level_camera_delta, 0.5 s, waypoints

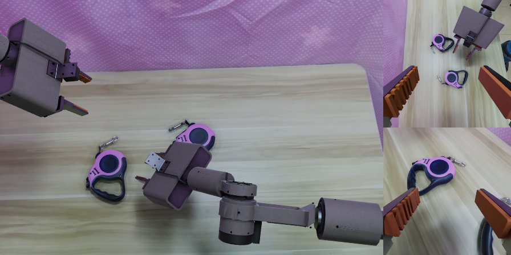R -97 958 330, -62 69 37, 50 -1 86, 56. L -199 721 389, 56 83 0, 0 0 -100, 61. Camera 1069, 0 91 41, 100 0 0

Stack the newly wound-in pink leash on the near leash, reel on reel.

R614488560499510499501 L500500500500500500501
